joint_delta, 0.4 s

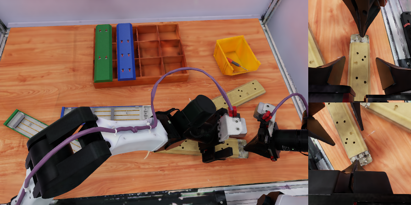R joints -31 86 41 -60 -48 -93, 195 -301 48, 24 73 -65, 86 -47 -21, 0. L joints -62 126 80 15 29 14, 203 -226 52, -7 -89 -45, -100 6 5, 82. Camera 7 -1 697, 46 -2 -89, -1 -100 2

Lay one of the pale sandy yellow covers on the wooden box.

L499504504502506505501
